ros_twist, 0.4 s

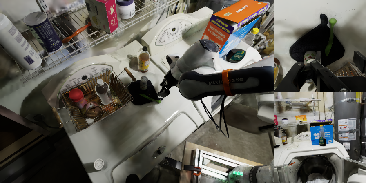R 516 -262 121, 35 5 -94, 0 100 5, 58. Camera 508 154 782, 16 -48 -86, -95 -31 0

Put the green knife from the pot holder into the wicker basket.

twist: {linear: {x: -0.016, y: 0.021, z: -0.069}, angular: {x: -0.01, y: -0.01, z: -0.02}}
gripper: {position: 0.058}
